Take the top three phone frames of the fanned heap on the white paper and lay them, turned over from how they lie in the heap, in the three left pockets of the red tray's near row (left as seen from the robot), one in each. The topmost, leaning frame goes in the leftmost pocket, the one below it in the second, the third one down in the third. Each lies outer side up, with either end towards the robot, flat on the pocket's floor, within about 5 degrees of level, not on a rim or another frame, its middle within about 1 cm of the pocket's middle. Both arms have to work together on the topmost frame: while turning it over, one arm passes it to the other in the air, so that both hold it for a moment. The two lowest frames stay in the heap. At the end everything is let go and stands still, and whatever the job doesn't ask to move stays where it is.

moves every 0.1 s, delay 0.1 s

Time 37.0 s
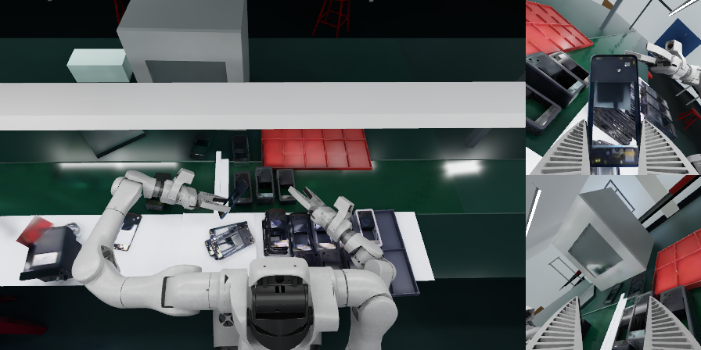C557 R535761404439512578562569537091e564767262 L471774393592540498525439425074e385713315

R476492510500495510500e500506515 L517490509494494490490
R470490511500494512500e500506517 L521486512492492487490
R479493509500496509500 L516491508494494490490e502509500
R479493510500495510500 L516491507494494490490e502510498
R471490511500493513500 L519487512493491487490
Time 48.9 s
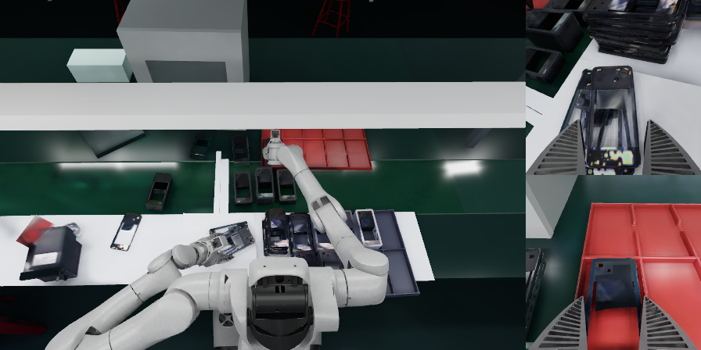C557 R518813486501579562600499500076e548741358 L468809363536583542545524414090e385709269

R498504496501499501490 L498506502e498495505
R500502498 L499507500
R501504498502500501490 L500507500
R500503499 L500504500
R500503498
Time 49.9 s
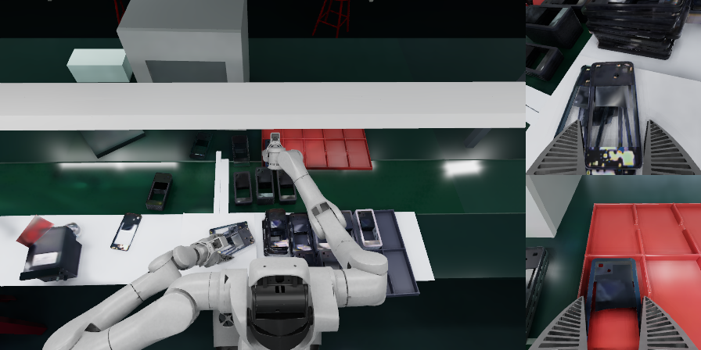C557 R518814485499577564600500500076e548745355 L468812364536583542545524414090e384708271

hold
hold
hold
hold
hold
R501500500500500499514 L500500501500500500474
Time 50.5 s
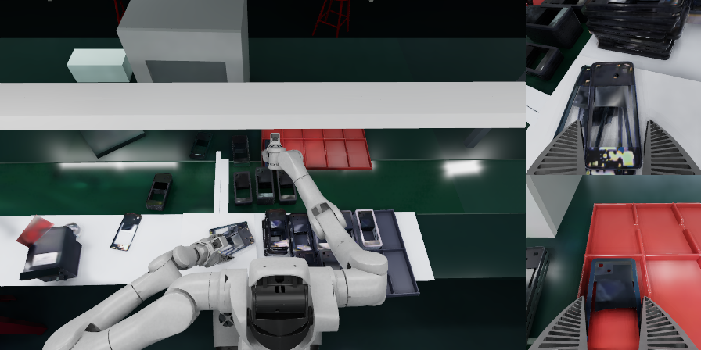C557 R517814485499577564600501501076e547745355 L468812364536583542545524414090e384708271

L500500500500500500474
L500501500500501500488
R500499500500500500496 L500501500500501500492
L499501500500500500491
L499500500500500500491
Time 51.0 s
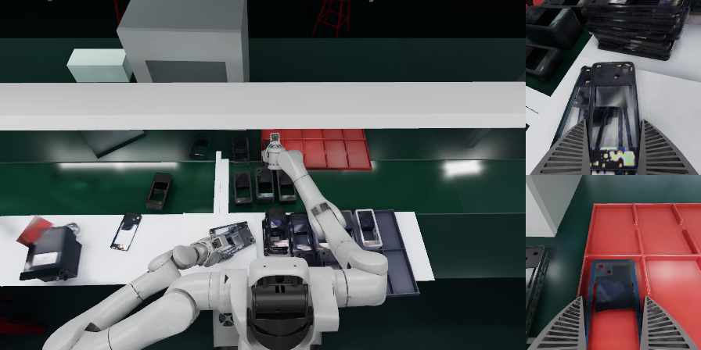C557 R517814484499577564600500501078e547745355 L468812364537583542545524414073e384708271

hold
hold
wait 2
R500490500 L500490500
R500480500 L500480500
R498472498502498507500 L502474498497498493490
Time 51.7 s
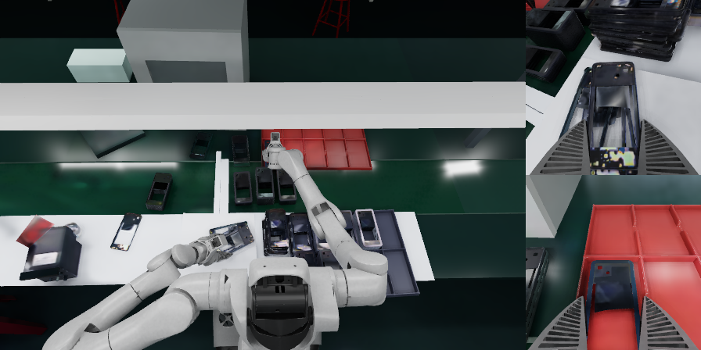C557 R518813484500577564600500500077e547745355 L467810365537583542544524414073e384708271

R496468496503496514500 L504472498493496485490
R501474489503496516500 L504472504492495481490
R501476484503496516500 L504472510493495482490
R499478477503495516500 L505472515494495482490
R498479473503495516500 L506472517494495482490
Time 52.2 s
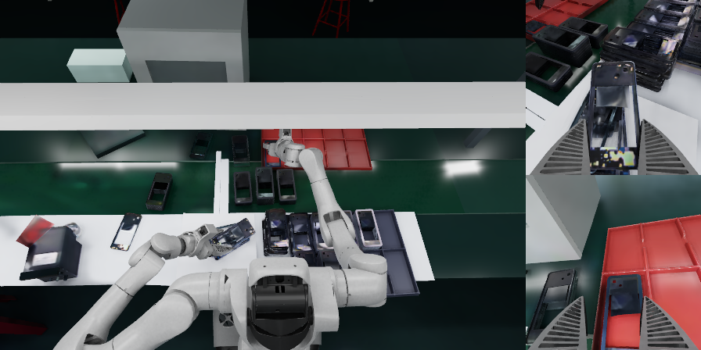C557 R516796481477571567597524507077e557753350 L469796365555576536553502415073e387710262

R498480468503495516516e517523474 L506473520494495482490
R497481466503495516516 L507474522494496482490
R496484464502496515510 L508478521495496483490
R496486465502496514500 L508479522495496485490
R496491473501497510500e525513477 L507484516496498489490
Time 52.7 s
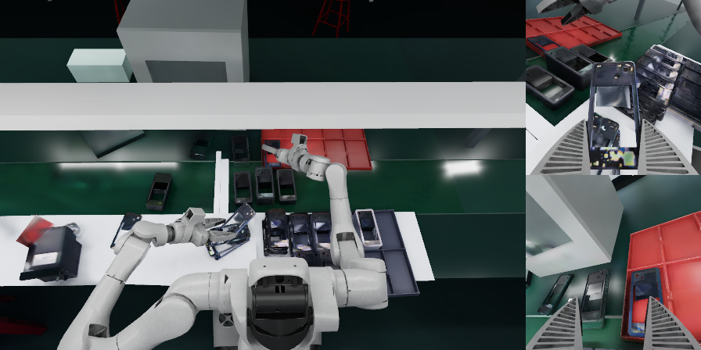C557 R515784468456558568587547515091e564762339 L472786373572561533556478420073e387716265

R497492473501497509500e529512476 L506486516496498489490
R501489471502497511500 L509485516495497487490
R501491474502498510500 L507485516496497489490
R498492473501498510500 L508485517497497489490
R495487469502497513500e518510467 L509485519495497487490
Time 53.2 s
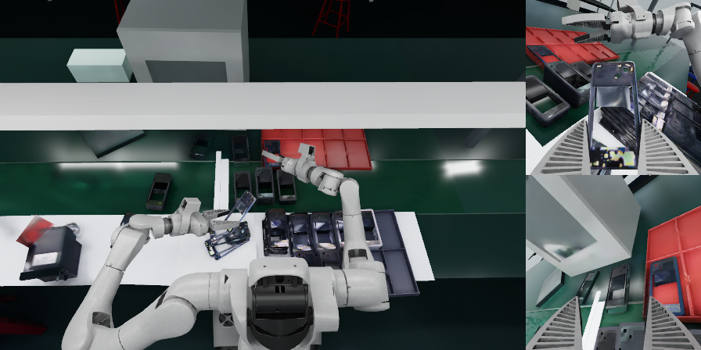C557 R514777454442546567575562522091e574768327 L476779380582548533553460425073e387720272

R496490473502497511500e519508470 L507487518496497489490
R499493473501498510500 L507486519497497489490
R497488469502497512500 L510485519495497486490
R496492473502497510500 L507486518496497488490
R496493473501497511500 L507485519497497488490
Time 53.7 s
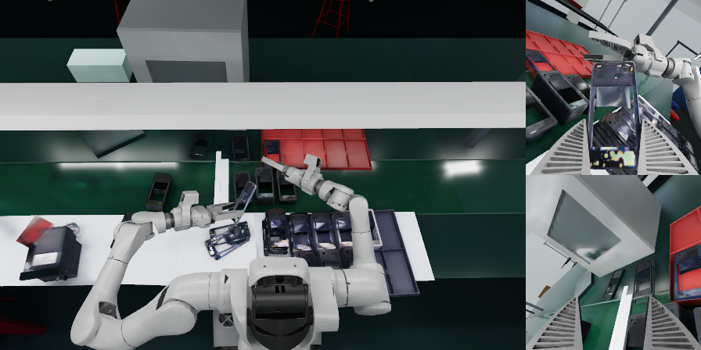C557 R511769439429529564558576530091e580772312 L481773389589531533545442433073e387726280

R496489470502497513500 L511484520495496486490
R497493477501498510500 L507486517497497489490
R496494477501498511500 L507486516496497488490
R495487473503497514500 L511484517494497484490
R497494481501498510500 L508488513496497489490
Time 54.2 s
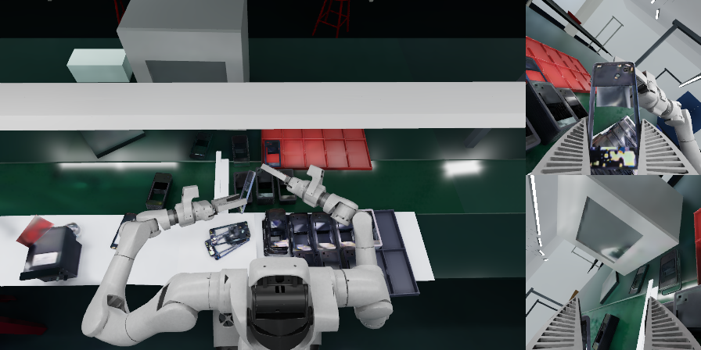C557 R508763426421511561539585536091e580774299 L485767396592514536534428440073e389733286

R497495484501498509500 L507488512497497489490
R496490483502498512500 L510488510495497487490
R497495486501499510500 L508489510496498489490
R495494488501498511500 L508488509495497488490
R492489485503496514500 L511485509493496484490
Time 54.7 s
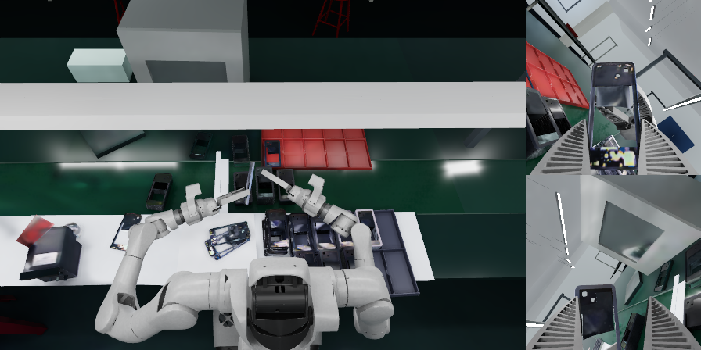C557 R506757417418494557522589540091e578774290 L489763402591498541522418447073e393741288

R490489488503496516500 L513485507493496481490
R490490493502496516500 L513484505493496481490
R494495498501498510500 L507489504496497488490
R498499501501500503500 L502495502499499496490
hold
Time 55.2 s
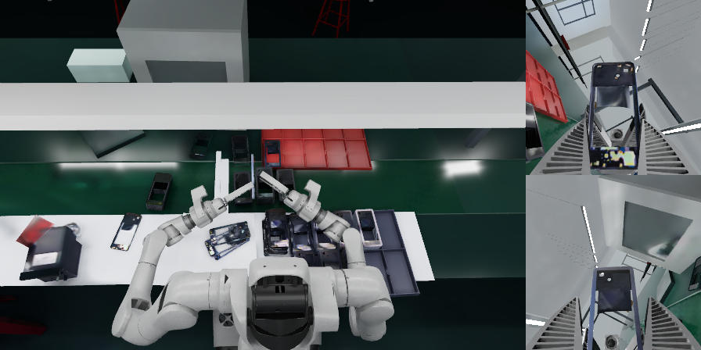C557 R502753413418474552499590544091e575774288 L494757404586481547504411455073e400750287

hold
hold
hold
hold
hold
hold
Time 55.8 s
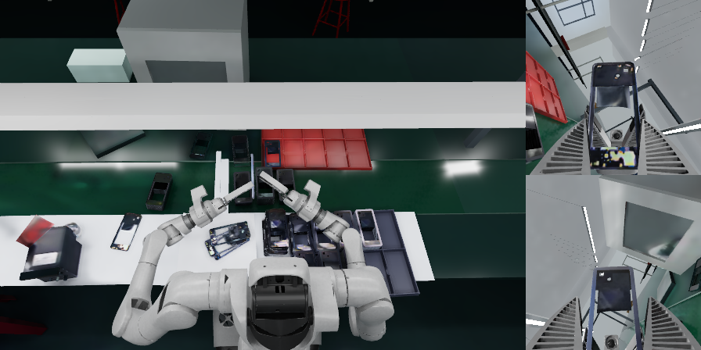C557 R502753413418474552499590544091e575774288 L494757405586480547504411455073e400750287

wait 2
R495500500
R490500499500500498500
R489500499
R491500499501500498500
R493501499
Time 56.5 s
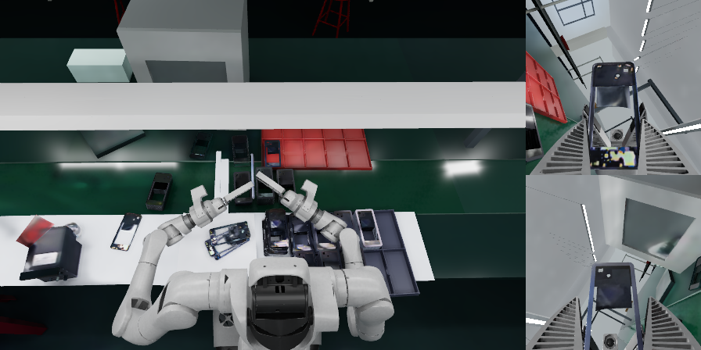C557 R498753412418475552501590544091e574774288 L494757405586480547504411455073e400750287

R494500499
R495500500501500499500
R495501500
R494500500
R496499500
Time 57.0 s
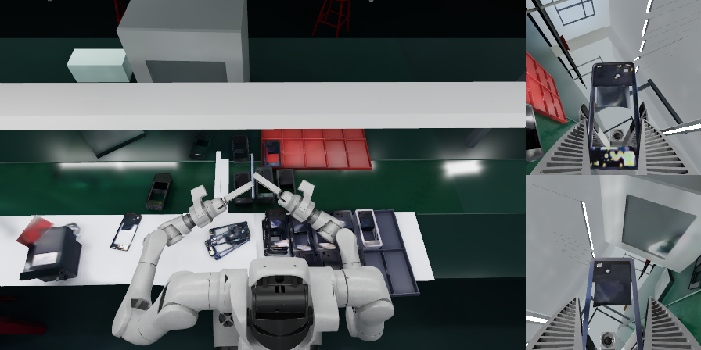C557 R495753412418476551502589545091e573774287 L494757405586480547504411455073e400750287

hold
hold
hold
hold
R500500500500500500473
R500500500500500500473
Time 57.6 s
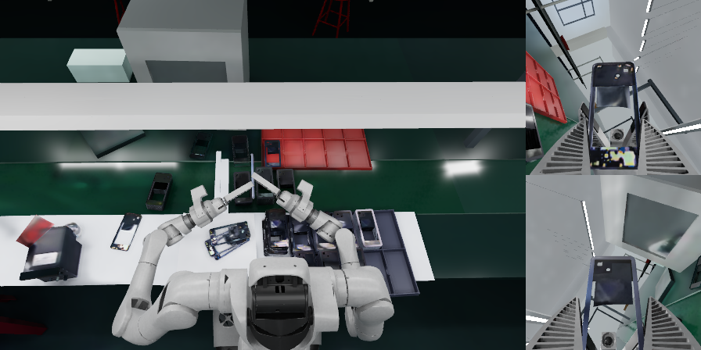C557 R494753412418476551502589546091e572774287 L494757405586480547504411455073e400750287

R500500500500500500487
R500500500499500500490
R500500500499500500490
R501501500500500500490
hold
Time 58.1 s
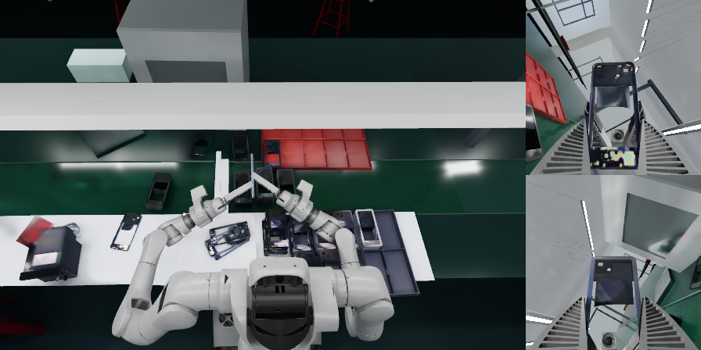C557 R494753412418476551502589545076e572774287 L494757405586480547504411455073e400750287

hold
hold
hold
L500500499500500500519
L500500500500500500519
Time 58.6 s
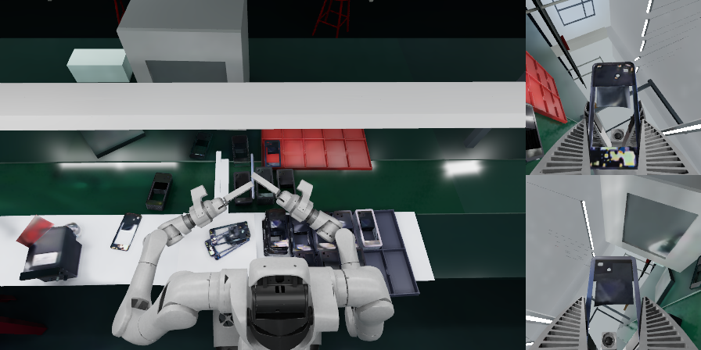C557 R494753412417476551502589545076e572774287 L494757405586480547504411455075e400750287

L498501500500500500515
L497502500
R505500500 L491502501
R510500500 L486503501
R513502507498501493490 L482505500502503507500
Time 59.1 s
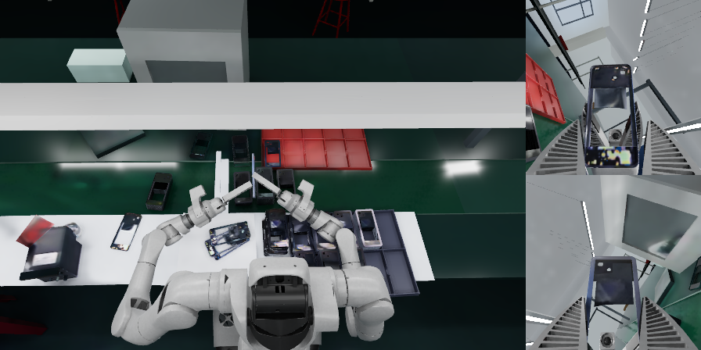C557 R495753412418476551503589546076e572774287 L493756404586479546503411455090e399749287

R514503513496502487490 L481507498504506514500
R515501518496503484490 L480508498506508518500
R515503521496503484490 L481510495507508518500
R517505524497502484490 L481511494507508517500
R518506527497502485490 L481513493506508517500
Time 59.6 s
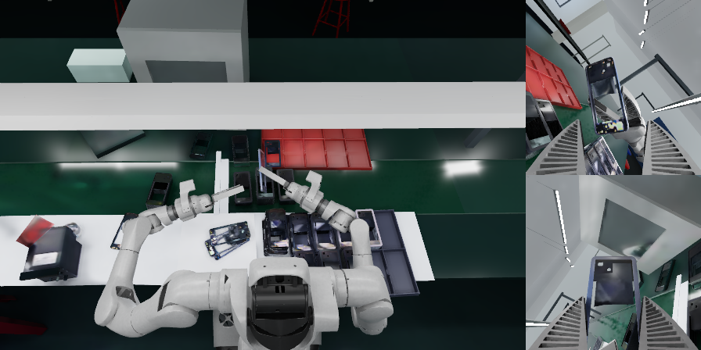C557 R503757420418497557524589539076e577774294 L484758402593495536516417447090e392739293

R511503518498501491490 L487509497504505511500
R510504518498501491490 L489509496504504510500
R514510523497502488490 L488514493505505512500
R513506520498502490490 L489511495505505511500
R511506520498501490490e518491522 L490511494504505511500
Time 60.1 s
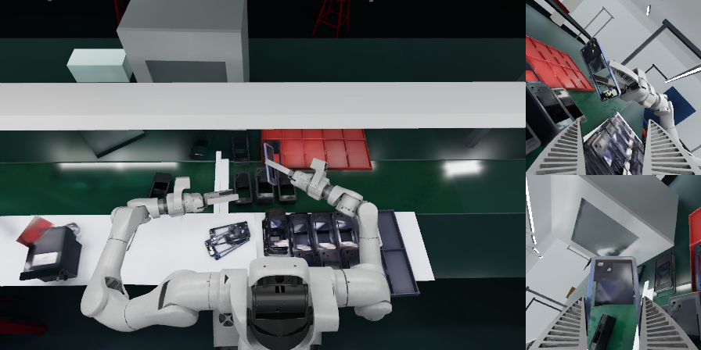C557 R512762433422519560546583532076e583772309 L478764398596514525527427437090e387727297

R512512524497501489490e521489526 L489514492505505512500
R515510525498502489490 L490512492505505511500
R514509524498502490490 L491514491505505511500
R514512525498502489490 L490516491506506512500
R512511523498502489490 L492515491505505511500
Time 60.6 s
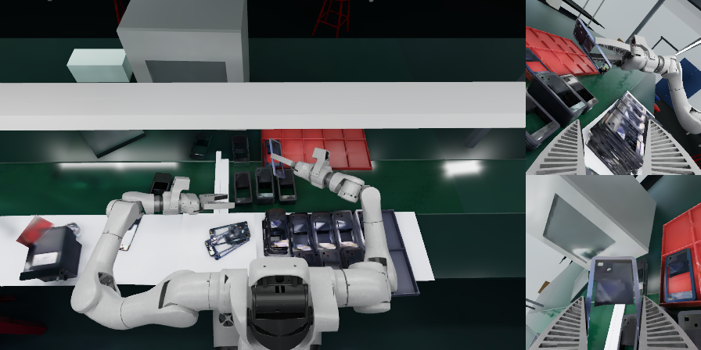C557 R519768443429534561560576527076e589768320 L473770394594529519534437430090e385720298

R513512524498502489490e512485525 L492515491504505511500
R514515526497502488490e513483527 L491518489505506512500
R516512526497502489490 L492515490505506511500
R514511526498502490490 L493516489505506511500
R513515526498502489490 L493518489505506512500
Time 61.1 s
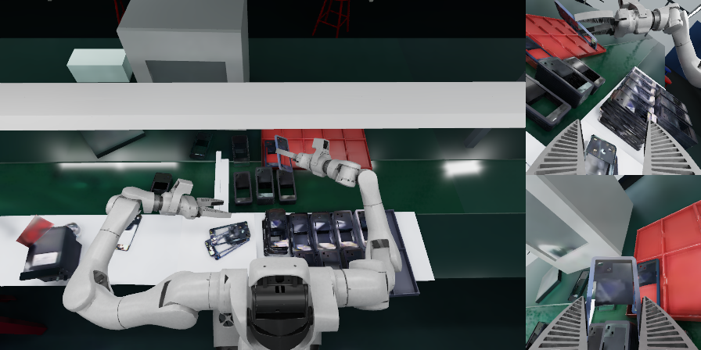C557 R527776456440551562575563520075e593761333 L469777389588546513538450422090e383714298

R513514523498502489490 L494517490504505511500
R513514523497502489490e501483524 L494518490505505511500e500498496
R513518524497502487490e500481525 L493520489505506513500e500499496
R514512523498503489490 L496516490504505510500
R513512523498503489490 L496515491504506511500
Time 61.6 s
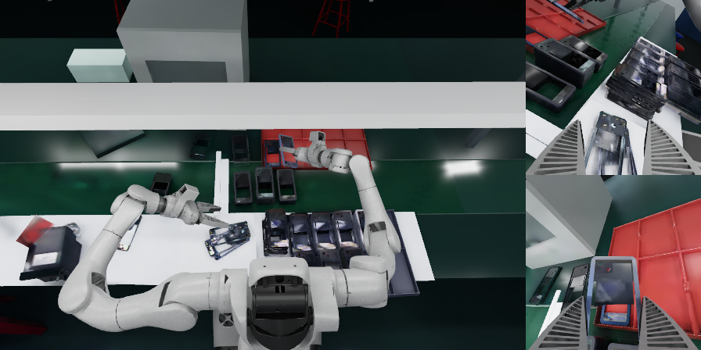C557 R534786468455565561587547514075e592754345 L466786384577563509538466414090e383710296

R512519524497503487490 L494519490505507513500
R508513518498502490490 L495515493504505510500
R507513517498502490490 L496517492504505511500
R509521517496502487490e486483521 L494519493506506514500e500499500
R504514513497501491490e490485516 L496514494504505510500e500503500
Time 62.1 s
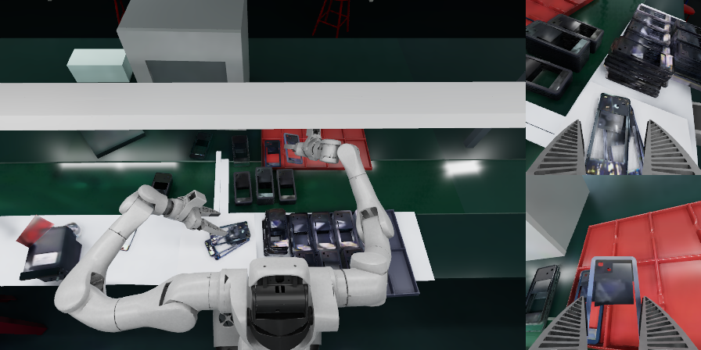C557 R540796477472576559595529508075e586748354 L464794379564577507534480408090e383707296

R505507513499502491490 L499511496504504508500
R505512510498502490490 L498511498504504510500
R501513508498502491490 L498511497504505510500
R501507507499501494490 L496508500503503507500e500503503
R499507504499501495490 L497506501503503506500e500508502
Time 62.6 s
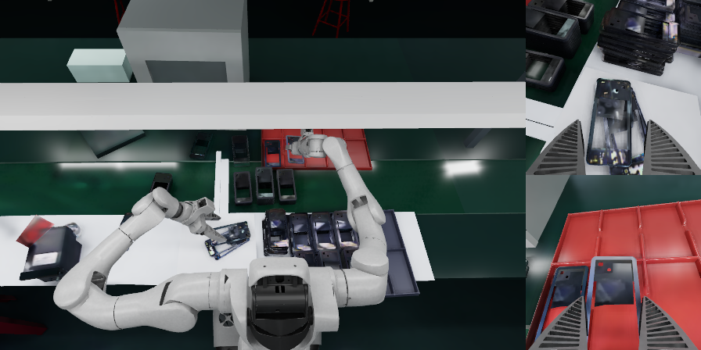C557 R543803482487581557599513504075e579742360 L463800377551586507529491405090e383705298

R500507503499501494490 L500503502503502505500
R499507502499501494490 L500502503503502505500
R498505502499501496490 L498504503503502505500
R498504502499501496490 L497503503503502504500e500505503
R499504502499500496490 L497503502502502504500e501509502
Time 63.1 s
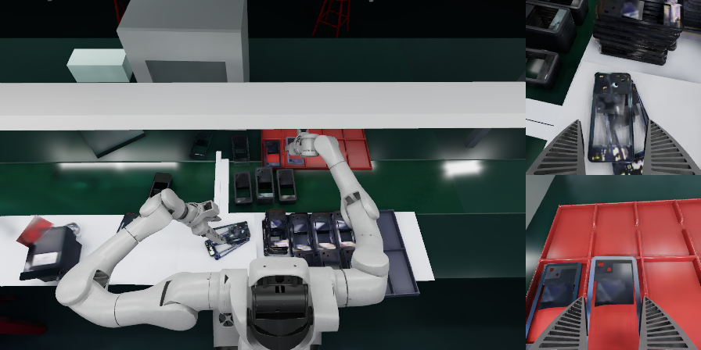C557 R544807483495583555600505501075e574740362 L462803376544589508525497403090e383706300

R499504502499500496490 L501502501502501503500
R500504501499500497490 L500501504502501503500
R499502501 L499502503
L498499504e500503501
R498500501 L499499502e500504499
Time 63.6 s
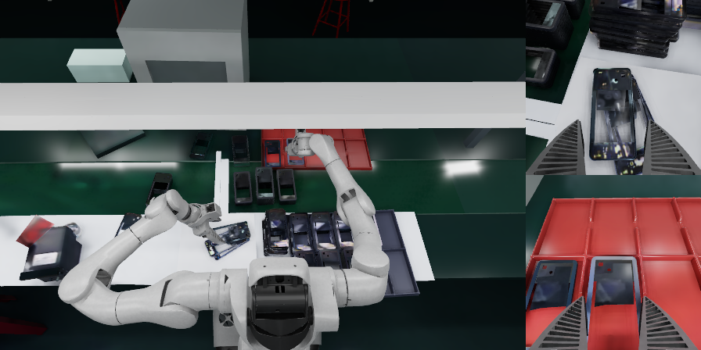C557 R544809483499584554600501501075e571739364 L462804376540591509523499403090e383708302

hold
hold
hold
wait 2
R499504501 L500503501
R499508502 L500506501
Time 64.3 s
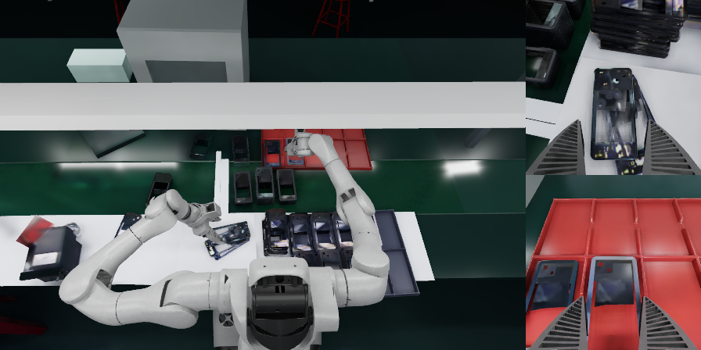C557 R544809483499584554600501501075e571738364 L462804377540591509523499403090e383708302

R500509502 L500507502
R500507502 L500506502
R500505503 L500506502501499500500e501512499
R500504504 L500507502e501513500
R500504503501501500490 L503507499
